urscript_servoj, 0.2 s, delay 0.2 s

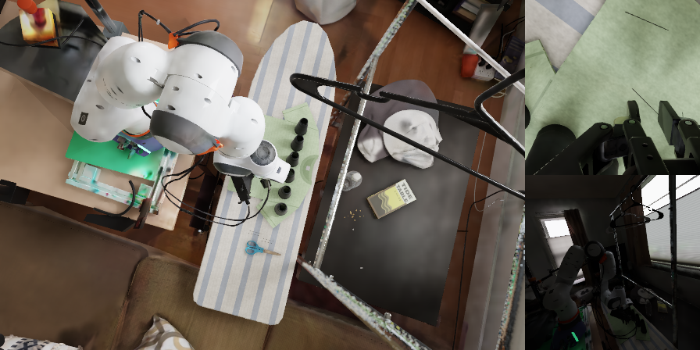R joints -3 37 -3 -150 -17 187 -27, 366 -11 187, -2 0 -100, -62 78 2, 21. Camera 435 -202 1425, -5 15 -99, 95 30 0
servoj([-0.0453, 0.6519, -0.0450, -2.6194, -0.2952, 3.2603, -0.4757])
rq_move(192)

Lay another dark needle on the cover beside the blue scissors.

servoj([0.1275, 0.6534, -0.0556, -2.6171, -0.3083, 3.2801, -0.4957])
